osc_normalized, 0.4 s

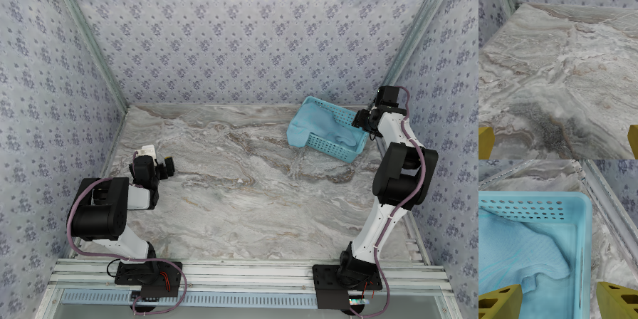R 504 -441 148, 58 -17 -79, -41 -91 -10, 54. L 378 354 75, 87 22 -45, 24 -97 -2, 93. Camera -180 8 902, 57 2 -82, 2 -100 -1

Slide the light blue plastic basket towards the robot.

[0.121, -0.135, -0.005, 0.044, 0.104, -0.053, -0.01, 0.000, 0.000, 0.000, 0.000, 0.000, 0.000, -1.00]
